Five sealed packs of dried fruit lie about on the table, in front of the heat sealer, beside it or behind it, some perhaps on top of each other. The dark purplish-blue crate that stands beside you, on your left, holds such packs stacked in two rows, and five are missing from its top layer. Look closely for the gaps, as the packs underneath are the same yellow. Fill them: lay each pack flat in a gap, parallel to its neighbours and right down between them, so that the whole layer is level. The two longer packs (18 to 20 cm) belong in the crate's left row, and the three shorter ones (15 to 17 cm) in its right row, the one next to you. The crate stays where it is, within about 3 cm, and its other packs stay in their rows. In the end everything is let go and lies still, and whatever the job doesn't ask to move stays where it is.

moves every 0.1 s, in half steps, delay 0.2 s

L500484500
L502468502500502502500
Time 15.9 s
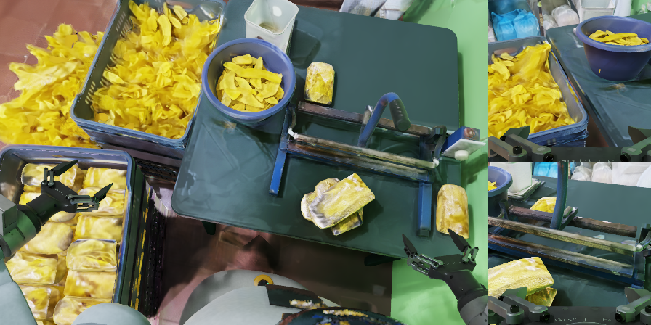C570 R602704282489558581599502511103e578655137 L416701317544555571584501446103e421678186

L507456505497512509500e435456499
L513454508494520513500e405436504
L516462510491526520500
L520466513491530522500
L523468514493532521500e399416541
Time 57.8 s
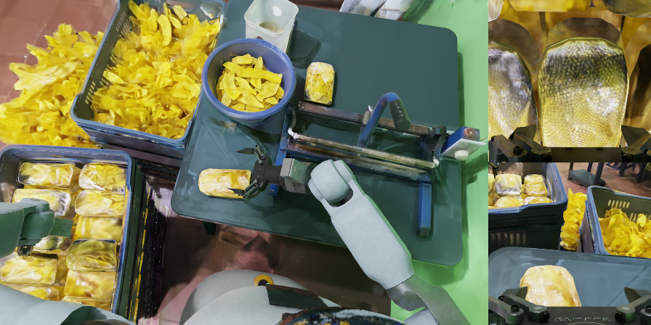C570 R492735330420550533529484594103e594693226 L343763289449586503493499400091e376615252

R532470523518524523500 L529456505502494489500
R536472522518524521500 L547460516505490483500
R539470528518526521500 L563466526506488477500
R537470528516526522500 L573476524506486473500
R540468532514528522500e487502470 L573478526506486475500
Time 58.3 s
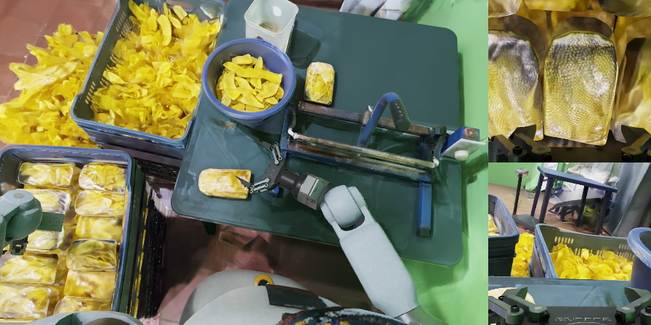C570 R501727337422526558553477582103e592695212 L349752290457590501500501400091e372617231

R547468537514528522500e488502476 L573478524506488475500
R549472536512528520500 L573480522504488475500
R551474540509528519500 L571480523504488477500
R549472538507528517500 L571480525505490479512
R552472542507528515500e492502499 L573482522503492479512
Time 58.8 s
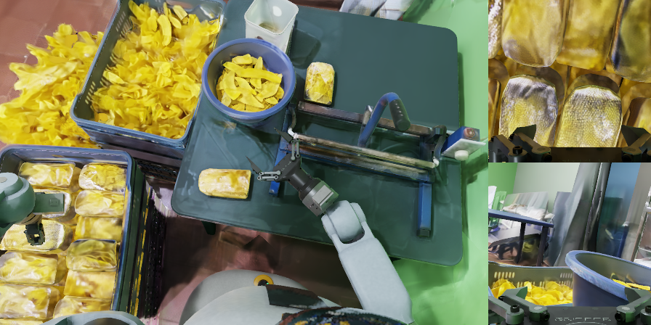C570 R512718346437504577575480563103e588696205 L366747296477597500513503401091e373620224

R550476542502524514500e499500506 L573482522503492481509
R550480542500522510500 L573480522503492483500
R554478546499524508500 L575480522503494483500
R552478546497522509500 L573482522503496483500
R555482548495520509500e510500523 L573482522504496485500
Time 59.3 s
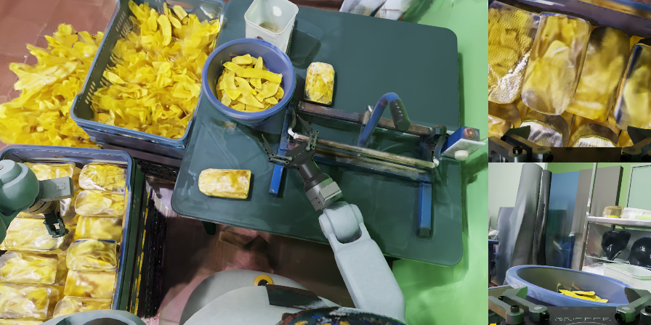C570 R526713357456497590589489543103e585697205 L383743301494600502522503402103e373621224

R555482550493522507500e517498530 L573484522502498488500
R551490548490518504500 L574486520502500488500
R548492547491516506500 L572486520502498489500
R553494552488518504500 L572488518500498490500
R553500552487518504500e511498541 L574488520500502490500
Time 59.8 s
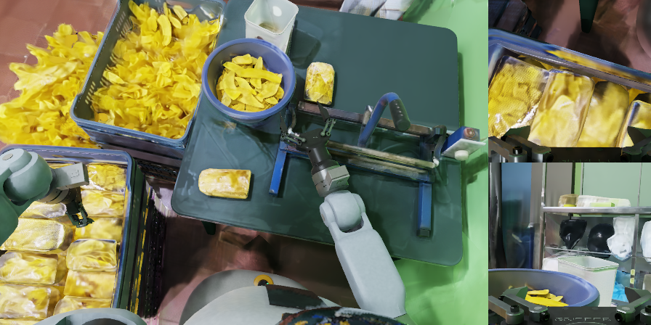C570 R541711370475503597597498526103e585698212 L402739307506600504526502404103e373620229

R551504550485516505500e520494545 L572490520501502492500
R549512551482514501500 L572492516501502494500
R547518551482516499500 L572492516501504494500
R545520553480516501500 L574492516501504494500
R541528552478514502500e508490560 L572494516499506496500
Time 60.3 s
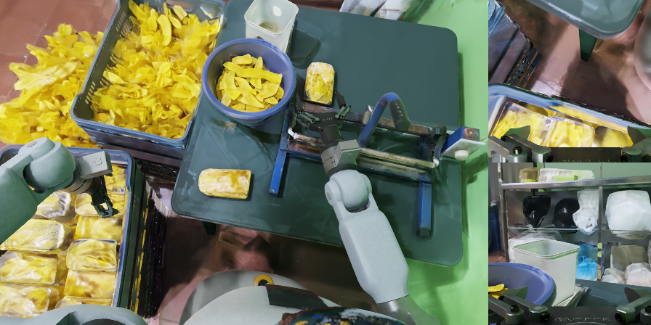C570 R552714381488517598599503512103e585697221 L418737312512599505526501403103e373616240

R543530552478514502500e515484564 L571496514500506498500
R537536551477512498500 L571498512500506498500
R533542549476512500500 L572502506498508498500
R522542547476512502500 L571502510498508500500
R523542543476512500500e502476571 L571500512500508500500
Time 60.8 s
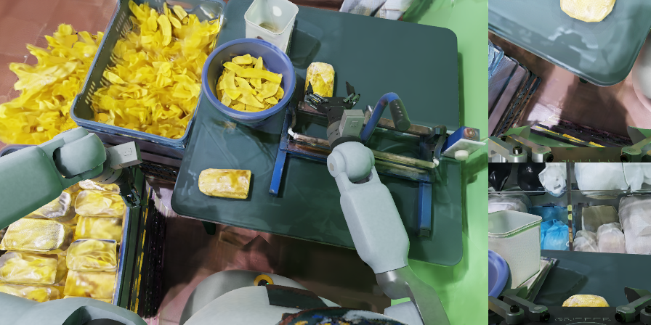C570 R561723393499537593600506499103e584694236 L436736317514599504523501403103e378609258

R514538536478510500500e511472567 L571504510500510500500
R514532532481508497500 L571506510498510502500e551472589
R509530527486506498500 L571506510499512504500e562470593
R500528522488504500500 L565508513499512504500
R503522520488506500500e511474543 L567510511499512504500
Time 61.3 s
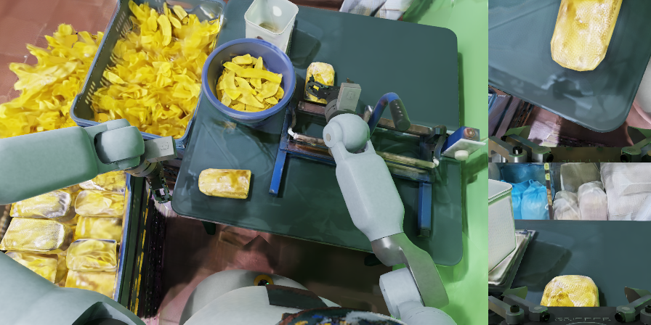C570 R564732401506553584599505490103e583689250 L454737320513599503515501401103e388604278

R501518518490506500500e519470543 L567512511499512506500
R503510518491502497500 L564510508499512506500e579480574
R504514513492502499500 L558510507499512506500e585474571
R500514514492504499500 L546508509501512506500
R494514515492504499500e504474536 L542508507501510506500
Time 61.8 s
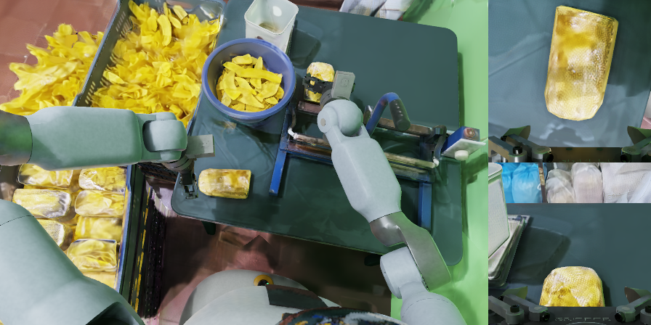C570 R564737405509561579599504486103e582684260 L471739322508600500504500400103e405600296

R492512513492504499500e511468539 L535508502499506504500e565482538
R501508516493502497500 L535504502499506504500e569474535
R504504510 L521502507501506506500
R501502504 L519502505501506504500
Re518484511 L518502501e552476518
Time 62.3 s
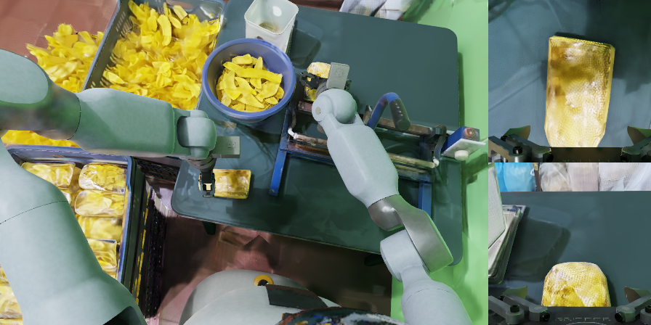C570 R563740408511566575599503483103e582679266 L480741323504600500498500400103e421596306

Re523482514 L520500499498504502500e562470520
R507494505 L507498505
R507496503 L507500505500502502500
L508502499500502502500e546476509
Re520482513 L510500498e559470510
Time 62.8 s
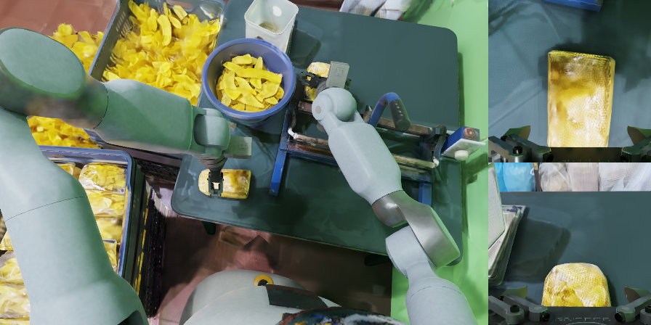C570 R563740408511566574599503483103e585677268 L485741323502600499495499400103e433592310

Re523478514 L507498505500506502500
R509494503 L507500503
R504498501 L510500500500504502500e547482504
L508500499e551476504
Re514484510 L501498504
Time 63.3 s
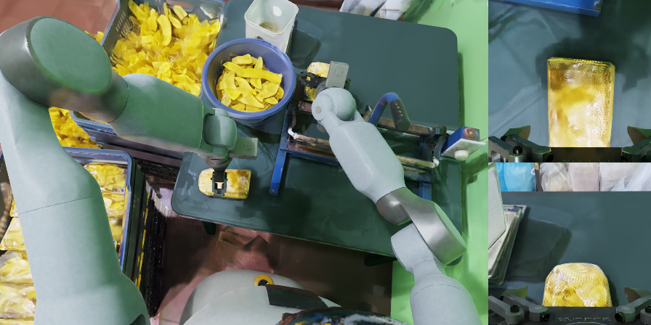C570 R563740408511566575599503484103e587675269 L487741323501600499492499400103e440589311

Re512486510 L494498503
hold
hold
hold
hold
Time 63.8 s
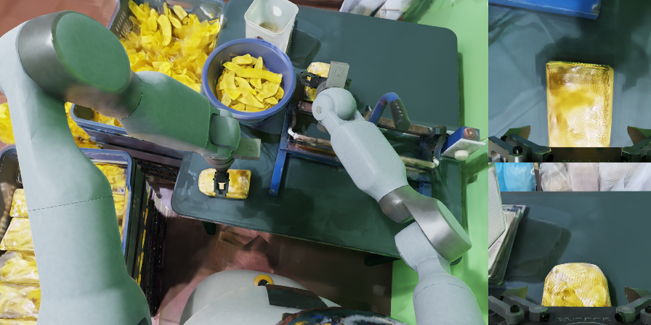C570 R563740408511566574599503484103e588674270 L487741324500600499491499400103e446586312

hold
hold
hold
hold
hold
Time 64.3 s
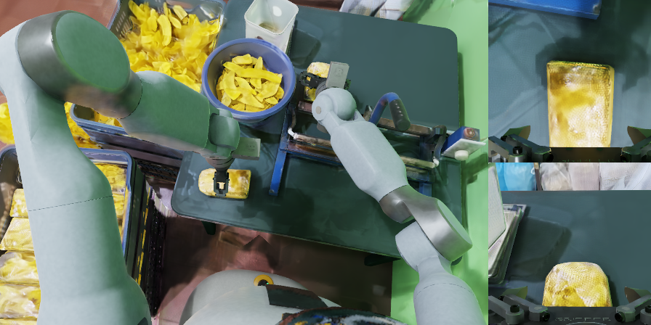C570 R562740408510566574599503483103e587673271 L487741324500600499491499400103e446588312

R502526510 L498524498500502500500
R505550517500502500500 L493548497500506500500
R504558513 L491554495
R504548512 L496544501
R506532509 L501528504
R503522506 L501520504
R501514504498500500460e496488513 L501512504500500500460
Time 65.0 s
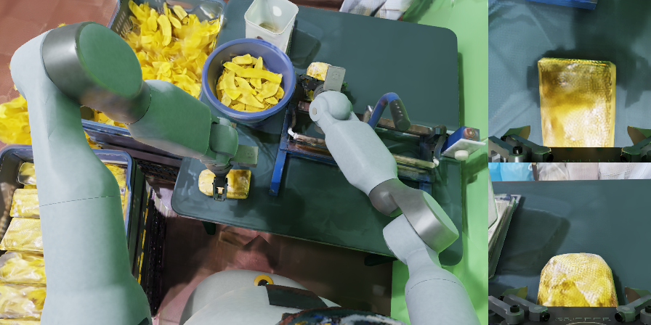C570 R564750412511566574598503482103e582672274 L486751323500600499489499401103e447593314

R496506503498500500460e500488512 L500508502500500500460
R498500502500498498460 L500504502500500500460
R498500500500500500478 L500502500500500500477
R498502500500500500479 L500502500500500500479
R498502500500500500479 L500502500500500500480e510500500
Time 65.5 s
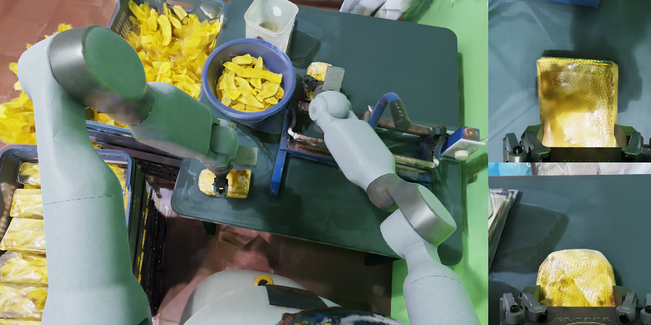C570 R564752412511566574598503482074e581670276 L486752323500600499489499401073e448595314

R498480498504500499479 L500482500500500500480e506482497
R496460499508500499490 L500462500
R494430501518498497490 L502430500
R492410503526498496490 L500412498
R490440502518498499490 L502440498
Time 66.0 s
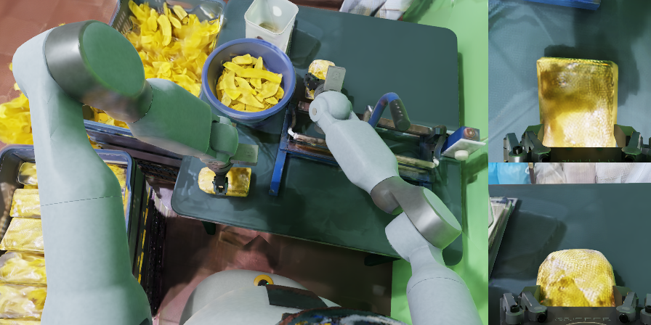C570 R565745413513562578598502482074e584671274 L486745323500600499489499401072e448590313

R488478500506498501490 L501478496
R494498499 L501498492
hold
hold
hold
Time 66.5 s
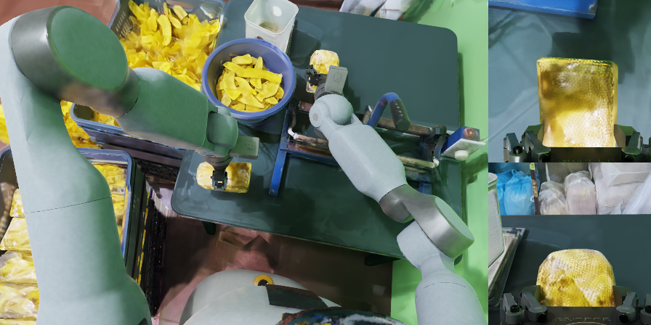C570 R564737413513556582598503483074e589673271 L486738324500600499489499401072e446583310

hold
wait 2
R501478494502502498490 L493494497
R504458487503504495490 L485490494
R500442478505502495490 L468492489
R497438470507500495490 L457498485500500502490e492482491
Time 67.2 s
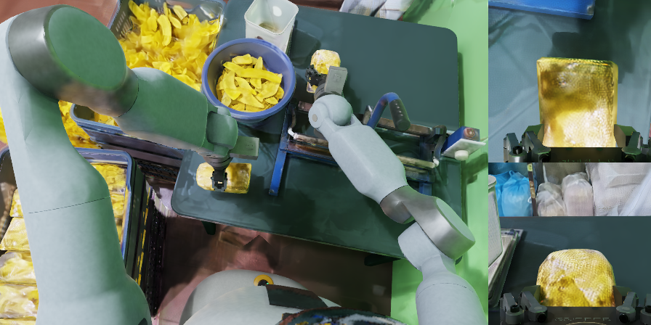C570 R565732411516554583598500480074e592673269 L485737323500600499489499401072e444581309

R489440461505500493490 L444498479e488480488
R483442456505498493490 L437496476502498502490
R474444456505496495490 L431498473
R476450451503496495490 L432498471
R469456448503494495490 L431496475
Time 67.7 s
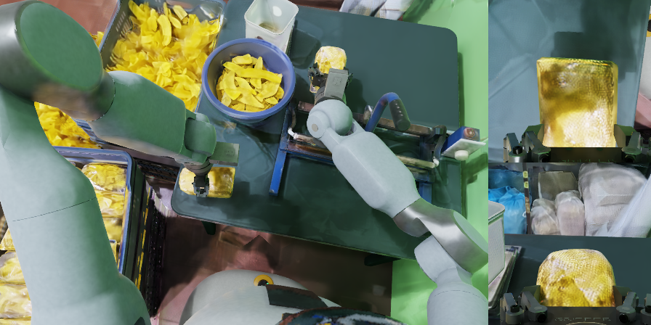C570 R564720402520549585598496480074e598675263 L472736318499600500490500400072e439577306

R464458445503494495490 L431496475502498502490
R462466443501492496490 L431496475
R456470444502490498490 L433496473
R458476444500490498490 L431494475
R454480441499488496490 L431494477
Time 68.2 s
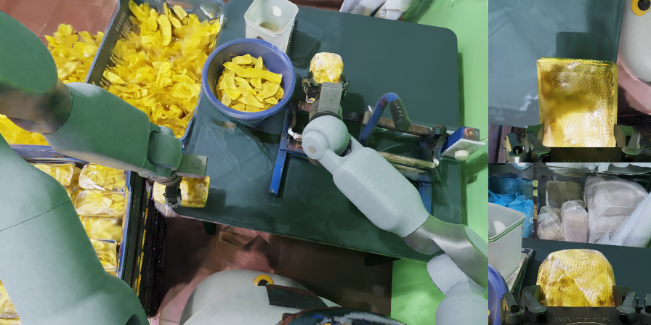C570 R556710388517547587598492485074e604676257 L455735312499600501491501400072e429574301

R452484443500488498490 L433494477
R452488443498486498490 L431494477500498500490e450492466
R452494443498486498490e523490490 L431494477e449492464
R450494443498484498490e523486494 L431496477
R448496446496482499490 L432496481
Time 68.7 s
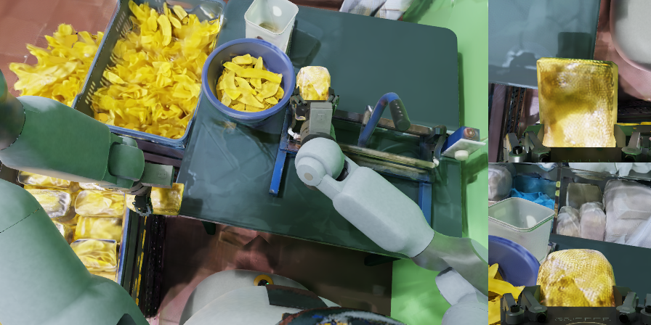C570 R545707374509548587599490495074e608677252 L437733306499600501491501400072e419570294

R449498448496482499490 L428496482498498500490
R446504446496482499490 L428498484
R446510446494480499490 L425498488e466496469
R447510448494480501490e523478504 L425500486e464500467
R449512448494480501490e524474510 L425502486500496500490
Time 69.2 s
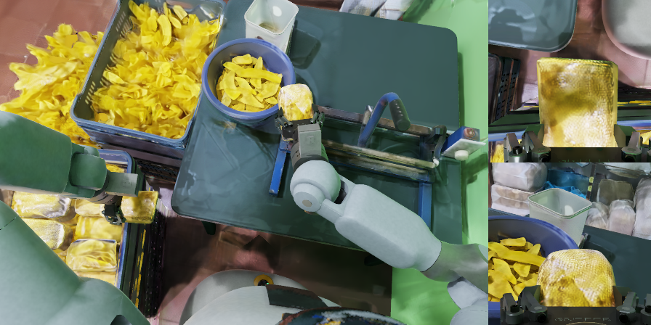C570 R532707361496551586599489511074e612675250 L421732301499600500491500400072e412568287

R447510452494478499490 L429504488
R447510452494476501490 L433504489
R447514452492476501490 L442504492
R450518454492476499490e519474515 L448504494
R448518456492474501490e518468523 L457504495
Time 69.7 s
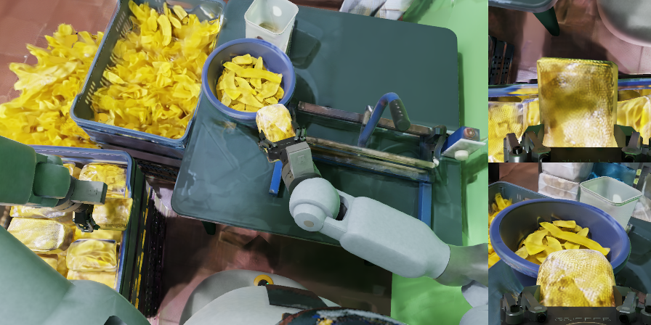C570 R519711348480556580595491530074e616671250 L405733297499600499493499400072e406569282

R450520458492474501490 L461502494
R455522461492476501490 L467502497500500498490
R455522461490476502490 L471502499e486504488
R464518469492480499490e509468527 L471502499
R470518477494482499490e507466531 L475502496
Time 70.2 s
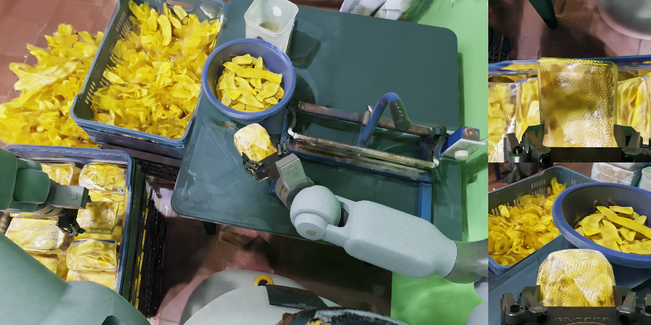C570 R506716337461561569585496552074e619666254 L397734295500600499493499400072e404570281

R475516484496484501490 L475502496
R481516485496486501490 L475502496
R486514488496490501490 L475502498
R488512492496492499490e502474524 L477500498
R488512492496492499490e501470528 L484500499
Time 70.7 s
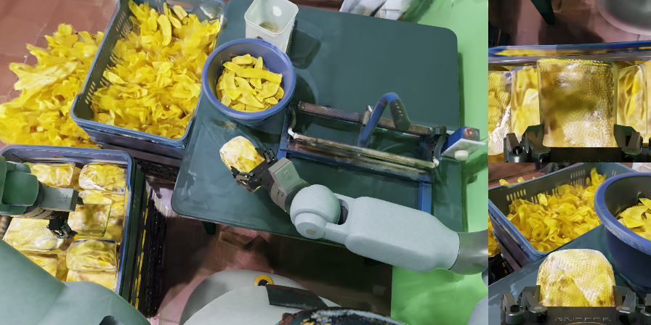C570 R499720331452564560578500563074e620661258 L392735294500600499493499400072e402570279

R485508494498490500490 L490500502
R491506497 L496500503
R493506497498496500490 L496500503
R491506497498496500490e497482519 L496500503
R491508495498494500490e497480521 L496500503
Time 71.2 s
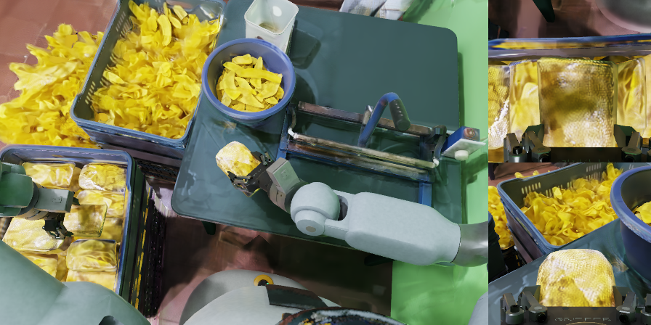C570 R496722329448565555574502567074e620657262 L391735293500600499493499400072e402571279

R491506497498494498490
R492506499498496498490
R491508495498494500490
R495508497
R500504502e500486512
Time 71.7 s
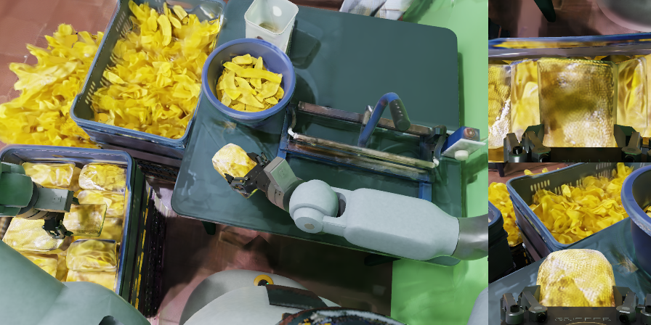C570 R494724328445566551570503571074e620655264 L390735294500600499493499400072e402571279

Re500486512
hold
hold
hold
R486520500 L502530498
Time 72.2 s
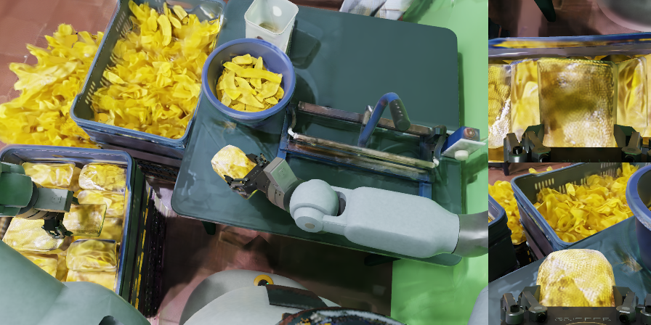C570 R493724328445566551570503571074e618655266 L390735294500600499493499400072e400574280

R471540499 L503558495
R469554495 L505572495
R475556496 L502572502
R479558497 L500572502
R479560497 L498572500
R488562498 L498566502e470568493
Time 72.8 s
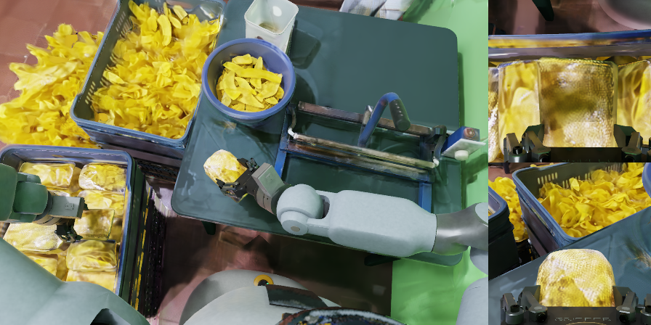C570 R487735328445566551570503571074e612660267 L391751293500600499493499400072e395586281

R492562499 L497562505e474564492
R498552500 L498548502
R500542498 L496538501
R502526500500500500531 L498524502500500500514
R502518498500500500531e496512490 L498516502500500500507
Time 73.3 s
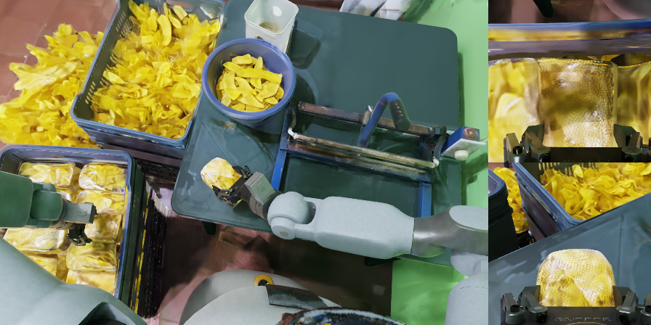C570 R484748328445566551570503571074e607665267 L391765293500600499493499400072e390599280

R500508500500500500526e499510492 L500508502
R500504498500500500509 L502504502
R500482500 L502480502
R500464498 L502460502
R500444500 L506444499
